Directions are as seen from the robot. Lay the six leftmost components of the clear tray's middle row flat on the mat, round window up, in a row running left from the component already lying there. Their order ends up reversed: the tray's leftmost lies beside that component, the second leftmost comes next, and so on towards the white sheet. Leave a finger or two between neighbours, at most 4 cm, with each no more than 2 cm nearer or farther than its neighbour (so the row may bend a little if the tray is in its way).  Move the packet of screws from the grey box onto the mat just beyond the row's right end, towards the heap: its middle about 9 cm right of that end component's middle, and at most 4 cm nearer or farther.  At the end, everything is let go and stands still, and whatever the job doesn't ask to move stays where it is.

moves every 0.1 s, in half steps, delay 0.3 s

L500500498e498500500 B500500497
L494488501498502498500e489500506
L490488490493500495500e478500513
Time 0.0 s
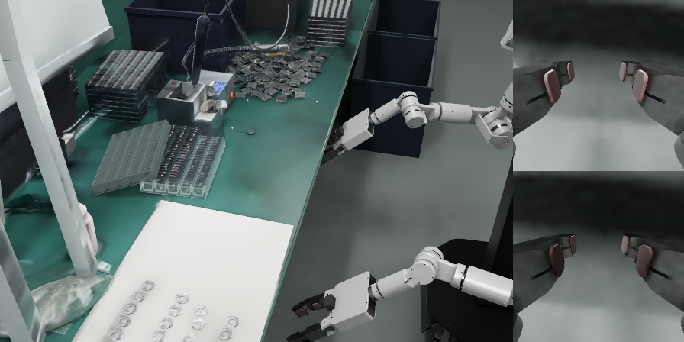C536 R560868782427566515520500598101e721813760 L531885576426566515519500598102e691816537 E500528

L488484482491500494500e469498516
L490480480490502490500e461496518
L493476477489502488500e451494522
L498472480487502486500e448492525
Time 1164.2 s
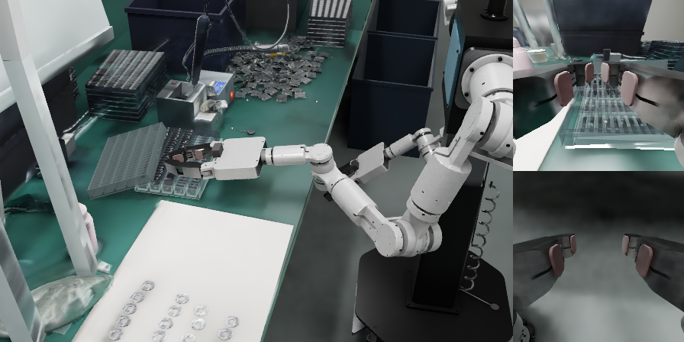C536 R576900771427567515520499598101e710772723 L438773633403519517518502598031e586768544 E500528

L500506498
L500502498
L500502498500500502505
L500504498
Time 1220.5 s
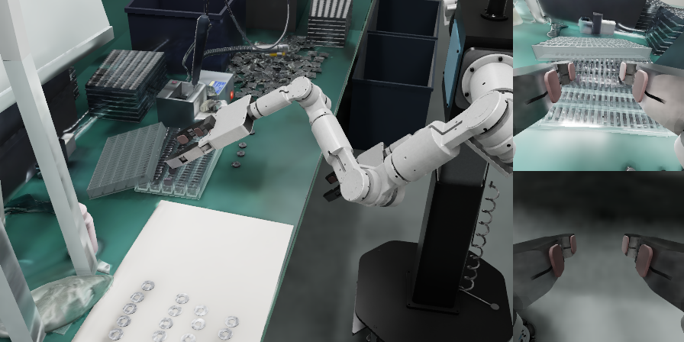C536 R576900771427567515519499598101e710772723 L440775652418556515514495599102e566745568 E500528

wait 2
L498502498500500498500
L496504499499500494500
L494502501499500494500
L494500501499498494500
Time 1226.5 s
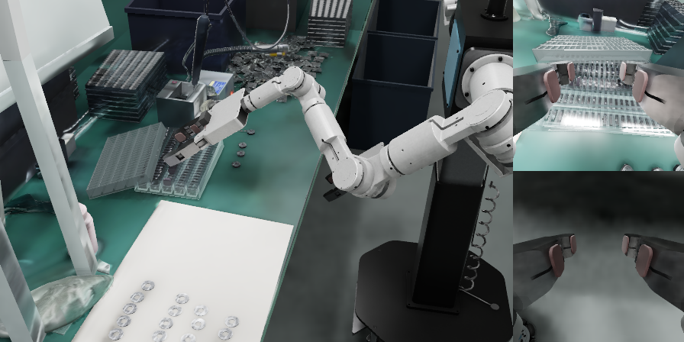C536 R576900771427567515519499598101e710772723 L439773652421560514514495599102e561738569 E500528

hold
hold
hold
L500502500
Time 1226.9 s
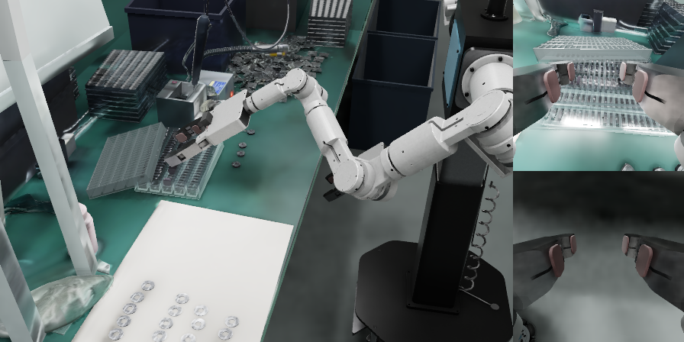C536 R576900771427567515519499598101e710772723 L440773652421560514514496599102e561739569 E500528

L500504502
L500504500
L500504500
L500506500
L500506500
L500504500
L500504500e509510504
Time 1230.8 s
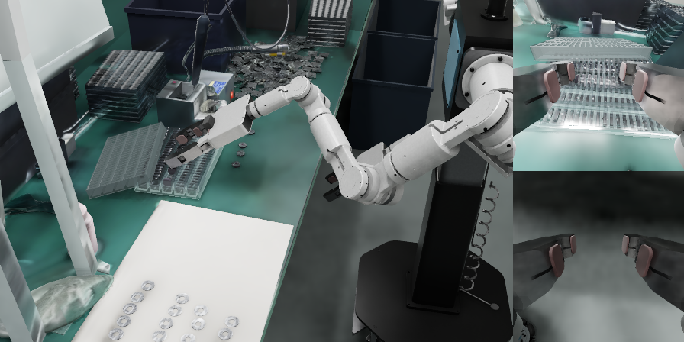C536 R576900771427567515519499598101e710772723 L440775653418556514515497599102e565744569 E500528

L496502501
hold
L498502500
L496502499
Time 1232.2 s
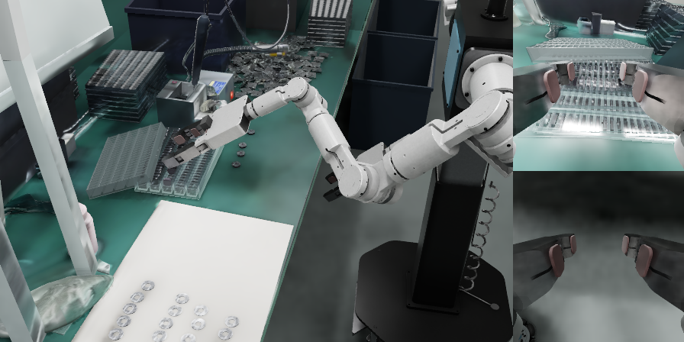C536 R576900771427567515519499598101e710772723 L438776653418556514515496599102e565743569 E500528

L496502501
hold
hold
hold
L502500500
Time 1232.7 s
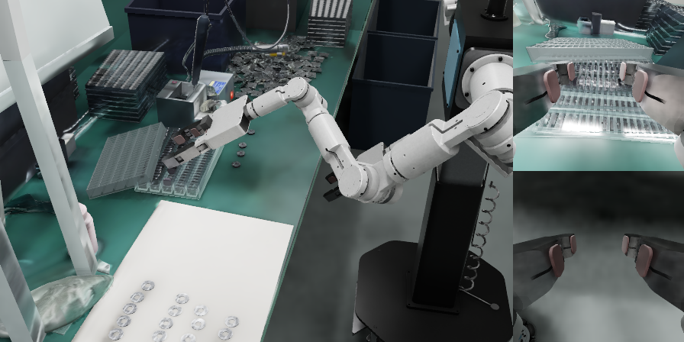C536 R576900771427567515519499598101e710772723 L438776654418556514515496599102e565743569 E500528

L504498499
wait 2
L498502498
L496504501
hold
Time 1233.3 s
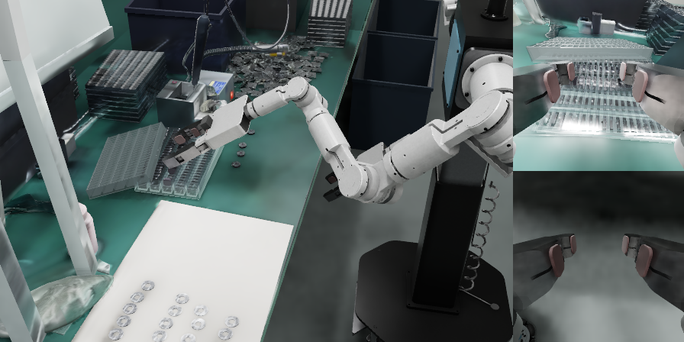C536 R576900771427567515519499598101e710772723 L438776653418556514515496599102e565743569 E500528

hold
hold
L502498498
L504498497
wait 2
L500500502
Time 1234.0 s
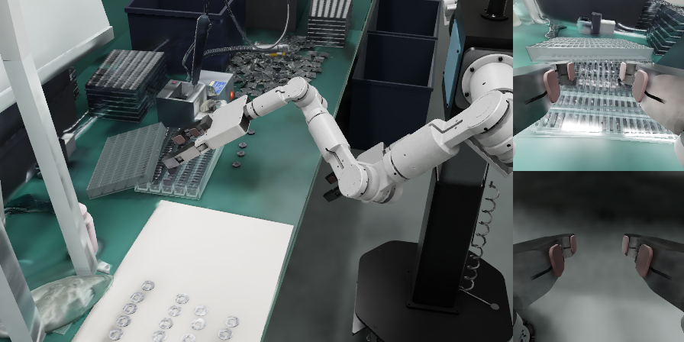C536 R576900771427567515519499598101e710772723 L438776654418556514515496599102e565743569 E500528

L498502500
L498502500
hold
hold
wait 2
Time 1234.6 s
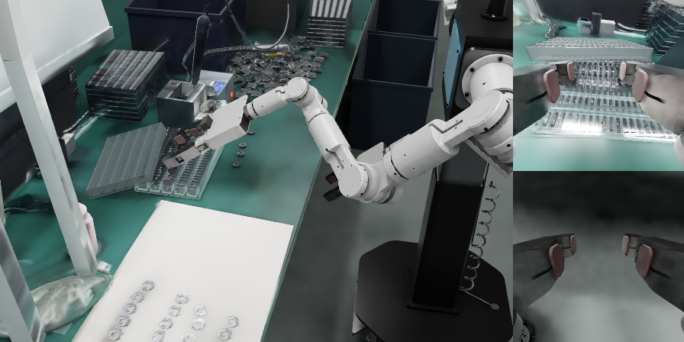C536 R576900771427567515519499598101e710772723 L438776654418556514515496599102e565743569 E500528

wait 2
L500498500
L500496502
L498492502
L494488501
L492488500
L492486502
L494484501
L496482501
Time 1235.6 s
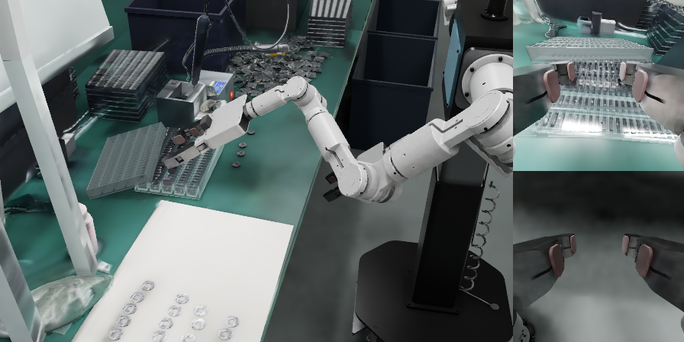C536 R576900771427567515519499598101e710772723 L437775654419557514514496599102e564742570 E500528

L500488500
L504494499
L504496499
L504498499
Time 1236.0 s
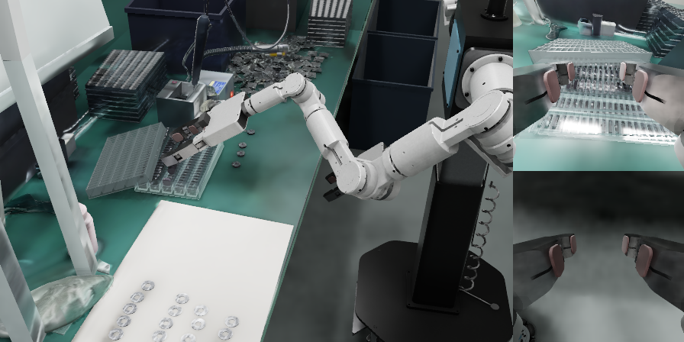C536 R576900771427567515519499598101e710772723 L437774653419557514514496599102e563741570 E500528

L504498499
L506496499
L506496499
L504498501
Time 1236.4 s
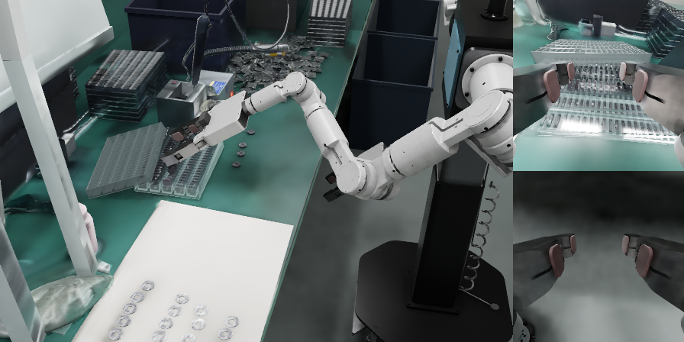C536 R576900771427567515519499598101e710772723 L437773653419557514514495599102e563741570 E500528

L504500499
L504500499
L504500499
L504500499
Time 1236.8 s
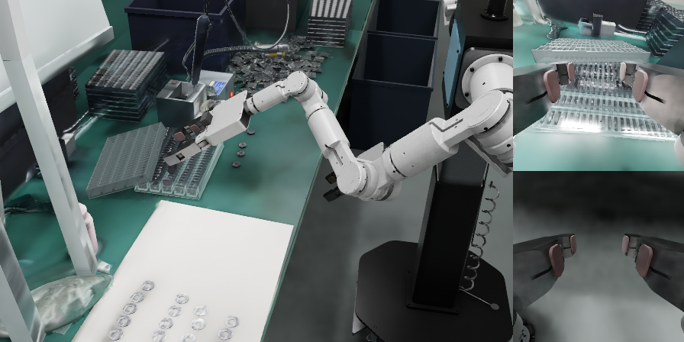C536 R576900771427567515519499598101e710772723 L439773653419557514514495599102e564742570 E500528

L504500499
hold
hold
hold
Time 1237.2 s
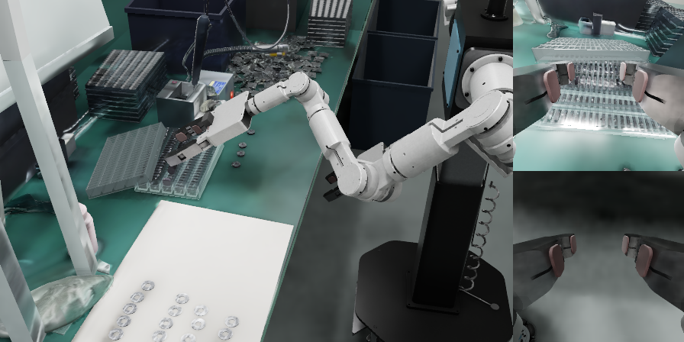C536 R576900771427567515519499598101e710772723 L440773653419557514514495599102e564742570 E500528

hold
L500500498
L500502498
L500504498
L500506498
L500506498
L500506498
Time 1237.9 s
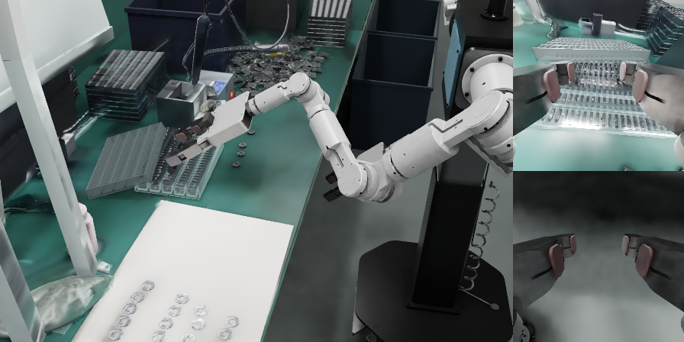C536 R576900771427567515519499598101e710772723 L440774653419557514514496599102e564743570 E500528

hold
L500504500
L500506500
L500506500
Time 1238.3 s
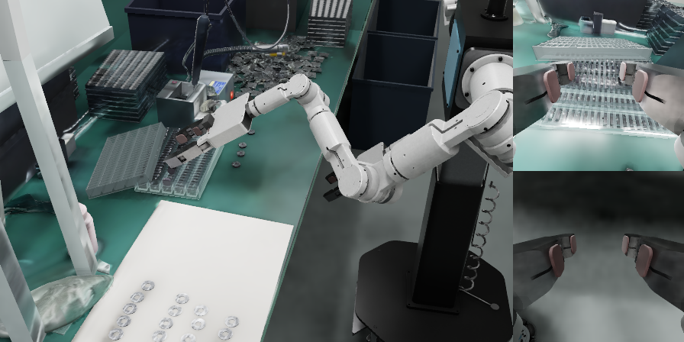C536 R576900771427567515519499598101e710772723 L440774652419557514514496599102e565743569 E500528

hold
L502504500
L500504500
L500502500
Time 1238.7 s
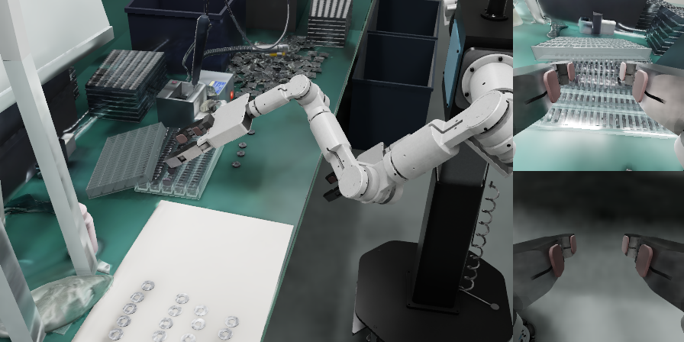C536 R576900771427567515519499598101e710772723 L440775653419556514514496599102e565744569 E500528

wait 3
L498504498
L496506499499500496500
L496506499498500492500
L494502499500498492500
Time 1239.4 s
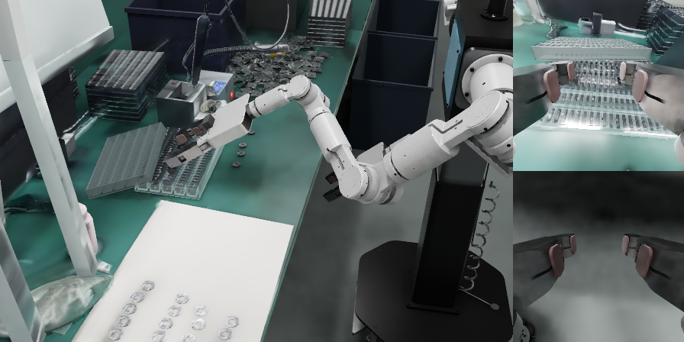C536 R576900771427567515519499598101e710772723 L440775653418556514514496599102e564743569 E500528

L494500501501498494500
L496500503501500494500
L496500501498500492500
L496500501498500492500e480468502
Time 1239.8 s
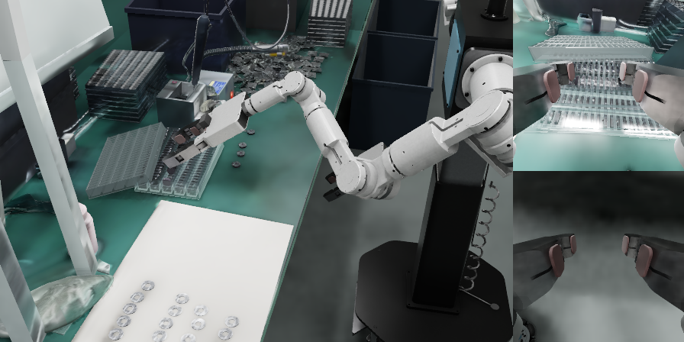C536 R576900771427567515519499598101e710772723 L438775653422560514515496599102e562739571 E500528

L496500503e483478495
L494500499
L496504501
L498504500
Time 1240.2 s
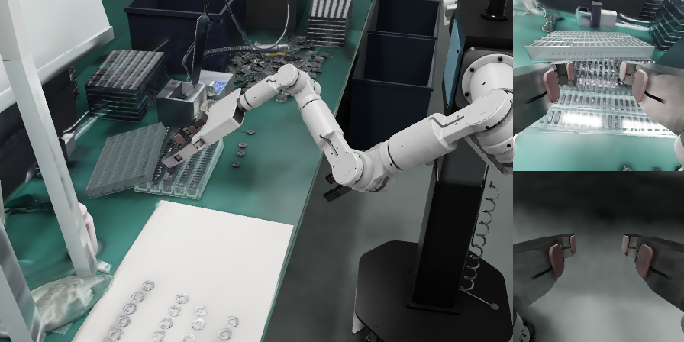C536 R576900771427567515519499598101e710772723 L437775653424564513514496599101e560735572 E500528

L500502498
L500500498
L502500500
L504500499
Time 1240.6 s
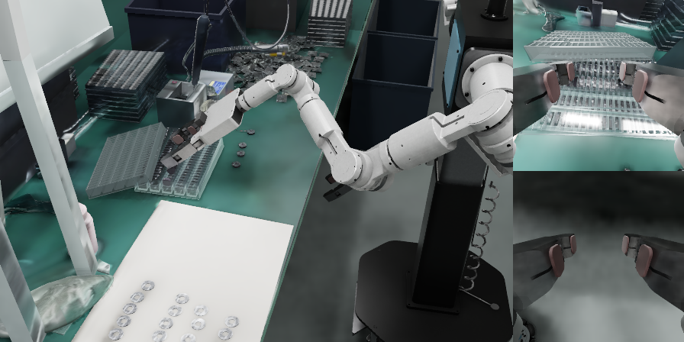C536 R576900771427567515519499598101e710772723 L437776653424564514515496599102e560735572 E500528

hold
hold
L498502500
L496504501
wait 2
L502500498
L504498499
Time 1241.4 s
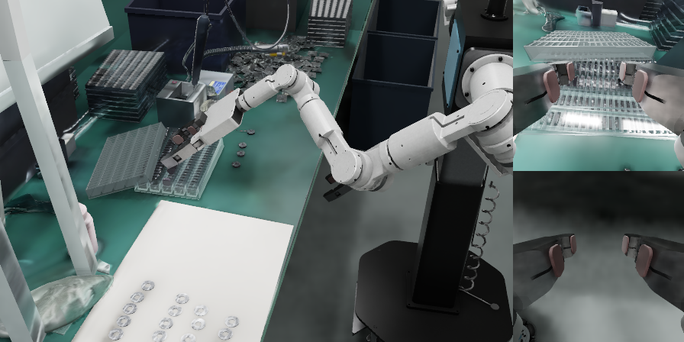C536 R576900771427567515519499598101e710772723 L437776654424564513515496599102e560735572 E500528

hold
Le495494493
L500502500e495494493
L496502499
hold
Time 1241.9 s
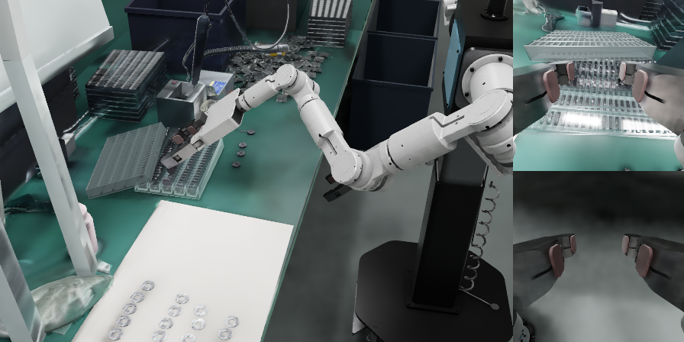C536 R576900771427567515519499598101e710772723 L437776654424564514514496599102e560734572 E500528

hold
hold
hold
hold
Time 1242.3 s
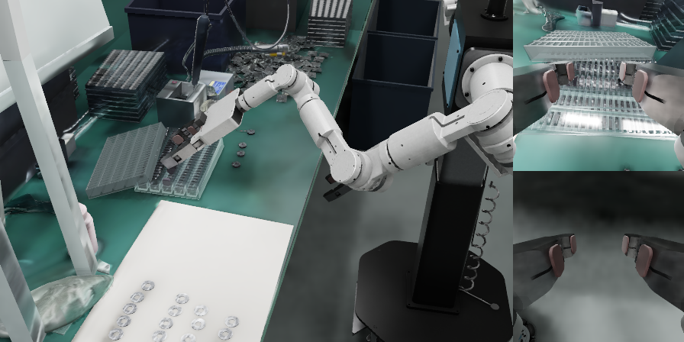C536 R576900771427567515519499598101e710772723 L437776654424564513514496599102e559734571 E500528

hold
L504500499
L506498499
L500494502
L494490501
L492488502
L490486502
L492486502
L494484501
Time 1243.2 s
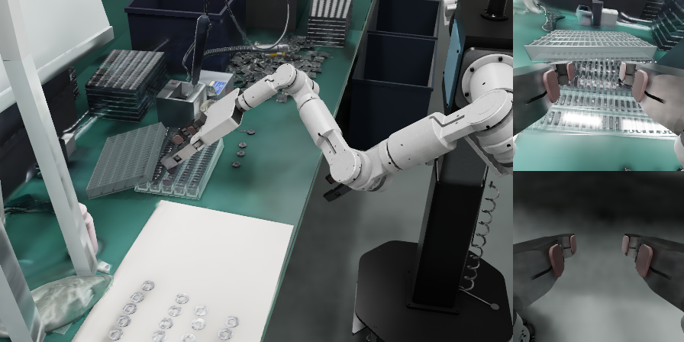C536 R576900771427567515519499598101e710772723 L437776653425565513514496599102e559733572 E500528

L500490500
L504494501501500504500
L506496499
L508500500
